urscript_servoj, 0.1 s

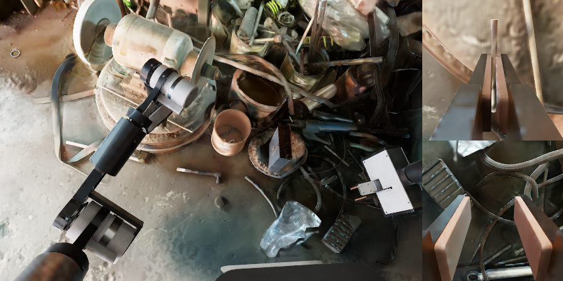R joints -70 88 71 -120 22 135 -67, 354 -233 222, -1 12 -99, 99 17 1, 27. L joints -126 -95 127 -73 -16 103 -83, 604 295 146, 4 3 -100, 72 -70 1, 3. Camera 222 201 950, 37 -6 -93, -5 -100 5
servoj([-1.2214, 1.5327, 1.2449, -2.0970, 0.3826, 2.3622, -1.1631]) # right
rq_move(160) # right
servoj([-2.1993, -1.6500, 2.2238, -1.2677, -0.2748, 1.8013, -1.4513]) # left
rq_move(246) # left

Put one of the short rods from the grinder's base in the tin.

rq_move(166) # right
servoj([-2.1930, -1.6428, 2.2201, -1.3078, -0.2780, 1.8299, -1.4569]) # left
rq_move(255) # left
